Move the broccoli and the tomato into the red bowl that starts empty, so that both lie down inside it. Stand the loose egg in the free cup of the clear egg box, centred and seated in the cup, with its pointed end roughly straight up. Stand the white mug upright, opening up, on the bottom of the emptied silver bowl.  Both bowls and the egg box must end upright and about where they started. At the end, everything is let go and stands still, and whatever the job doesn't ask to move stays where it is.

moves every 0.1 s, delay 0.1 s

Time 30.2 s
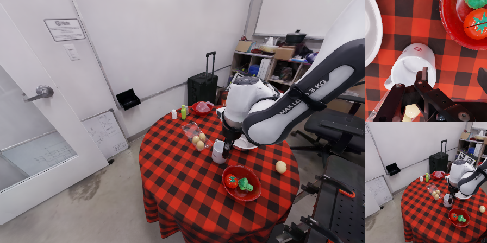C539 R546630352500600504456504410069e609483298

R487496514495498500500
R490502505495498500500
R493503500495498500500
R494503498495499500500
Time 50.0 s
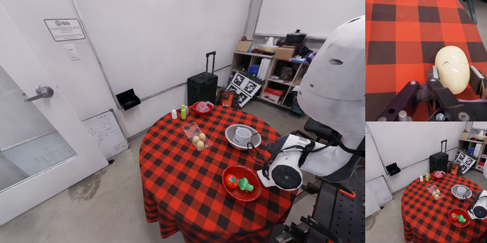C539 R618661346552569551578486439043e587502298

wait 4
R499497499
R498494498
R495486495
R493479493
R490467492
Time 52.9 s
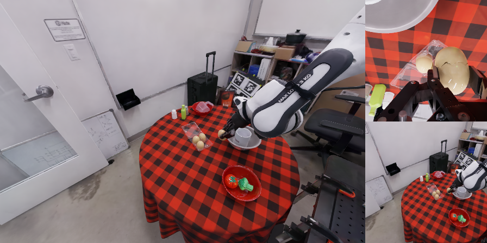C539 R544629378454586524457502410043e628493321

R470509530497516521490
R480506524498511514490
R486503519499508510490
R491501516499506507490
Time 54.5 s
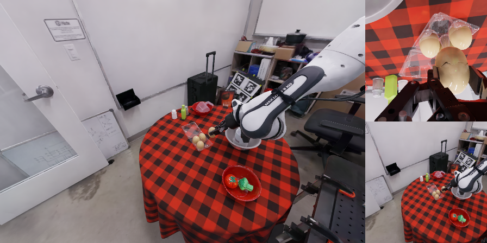C539 R535632386441575530444488418043e634509334

R502500499
R502500499
R502500499
R502500499
R496504501501499500490
R491507503502499500490
R487519506502498500490
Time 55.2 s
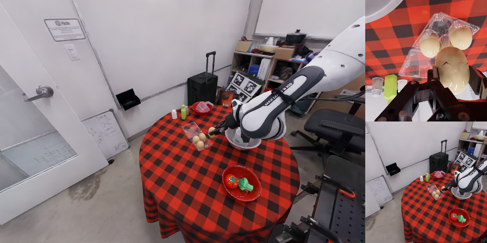C539 R535632386441575530444489418043e634510334

R483530508503498500490
R486539508503499500490
R489544508
R493541507
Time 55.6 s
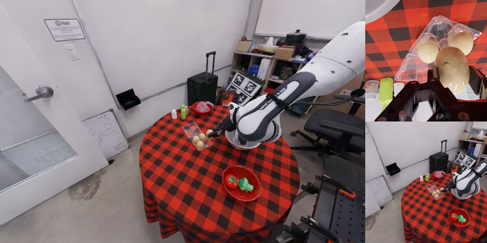C539 R532638386441575529446490416043e631514336

R495537507
R496530507
R496525507
R496520507
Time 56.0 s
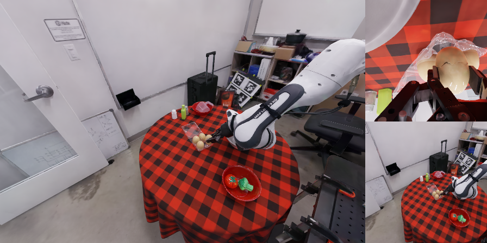C539 R532648386441575529446490416043e630523339

R496516506
R496512505
R498511503
R499510502
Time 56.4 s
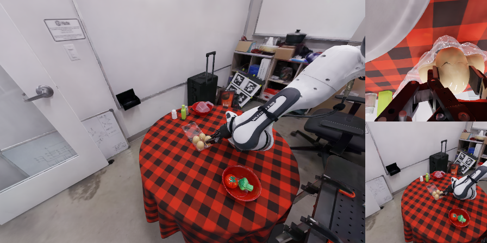C539 R531650387440575529446490416043e629526339

R499509502
R499508502
R499508502
R499507502
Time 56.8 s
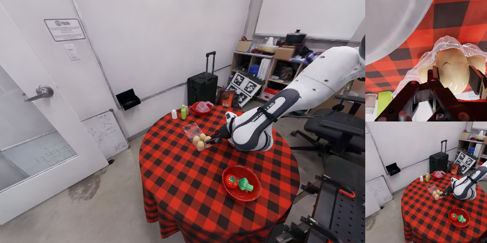C539 R531651387440575530446490416043e629527340

R499505502
R499502502
R499499502
R500497501
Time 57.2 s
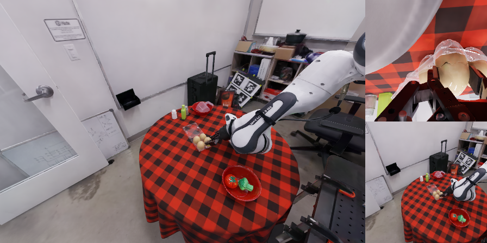C539 R531653388441574531446492416043e627529340

R500497501
R500497501
R500498500
R500498500
R501498500
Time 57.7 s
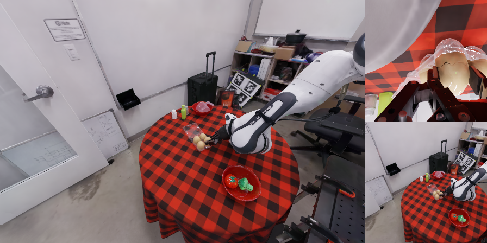C539 R530653388441574531445492417043e627529340

hold
hold
R501499499499499500514
R501499499499499500511
R501499499499500500511
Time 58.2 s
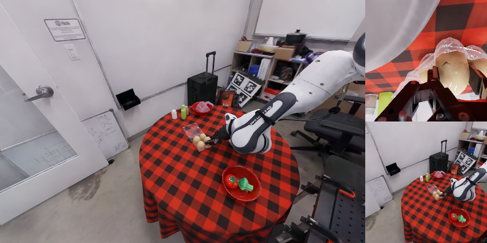C539 R530653388440574531446492417046e627529340

R502499499499500499506
R502500499
R502500499
R502501498
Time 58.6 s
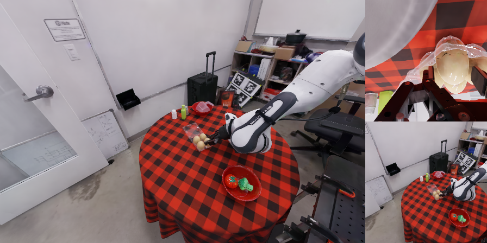C539 R530652389440574532445492417054e627529340

R502502497
R502502497
R502502497
R501501498
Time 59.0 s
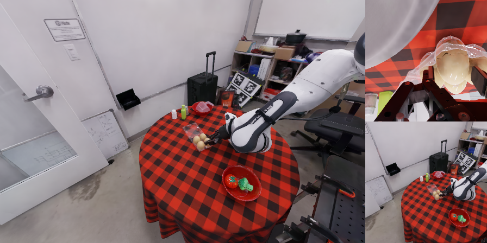C539 R530652388441574531446492416054e627528340

R503497497
R505493496
R510484494
R514476492
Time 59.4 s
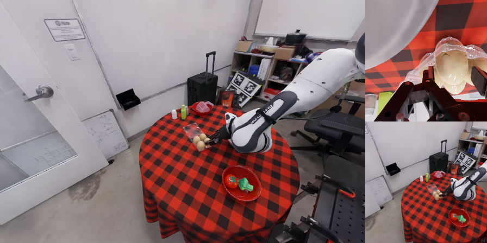C539 R531651388441575531446492416054e628526339

R517462490
R518450489
R517441487
R517437486
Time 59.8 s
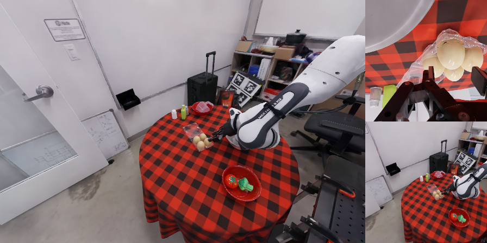C539 R535643387441575531445492417054e631518337

R514447486
R511459487
R506475490
R501486493
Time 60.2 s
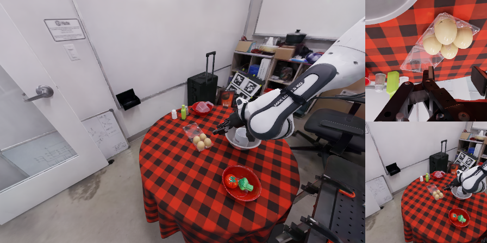C539 R540628385442575531445492417054e636505332

R497492496
R495494498
R496495500
R497496501
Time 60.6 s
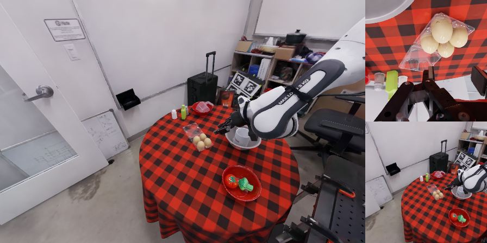C539 R540626383442575531446492417054e637502330

R498498502
hold
hold
hold
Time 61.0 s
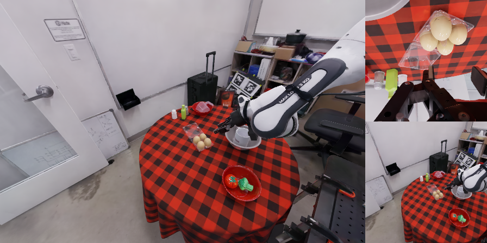C539 R540625383441575531445491417054e638502330

hold
hold
hold
hold
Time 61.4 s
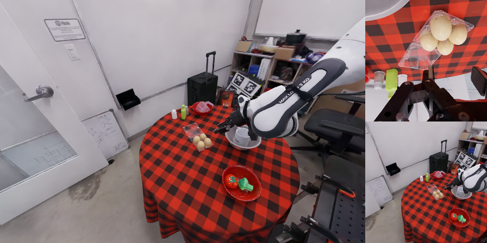C539 R540625383441575531445491417054e638502330

hold
hold
hold
hold
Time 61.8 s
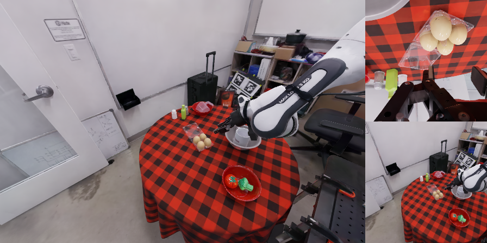C539 R540625383441575531445491417054e638502330

hold
hold
hold
hold
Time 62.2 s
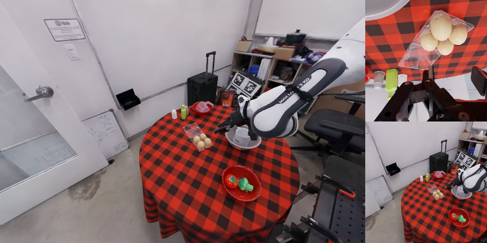C539 R540625383441575531446491417054e638502330

done
